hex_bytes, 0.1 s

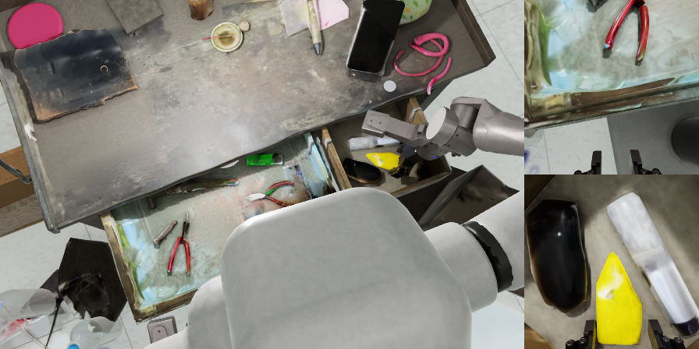R 316 1142 277, -15 99 1, 39 5 92, 50. L -172 1112 -100, -12 82 56, 98 0 21, 27. Camera 1050, 0 98 21, 100 0 0

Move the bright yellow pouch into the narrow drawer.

7FB80280580F7FF80039B8008008008008008009B7
